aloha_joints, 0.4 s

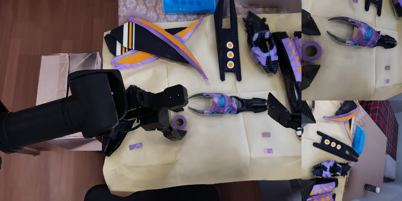R joints 28 -11 -34 -156 -6 67 43, 377 -336 168, 79 23 -57, 28 -96 1, 108. L joints -49 32 -73 -116 38 62 -19, 324 -86 19, 4 -55 -84, -100 -9 0, 62. Camera 152 4 794, 29 0 -96, -1 -100 0
[-0.863, 0.564, -1.280, -2.025, 0.657, 1.089, -0.328, 0.57, 0.488, -0.186, -0.599, -2.716, -0.101, 1.169, 0.746, 1.00]

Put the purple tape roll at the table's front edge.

[-0.858, 0.562, -1.299, -1.998, 0.639, 1.061, -0.336, 0.58, 0.488, -0.186, -0.599, -2.716, -0.101, 1.169, 0.746, 1.00]
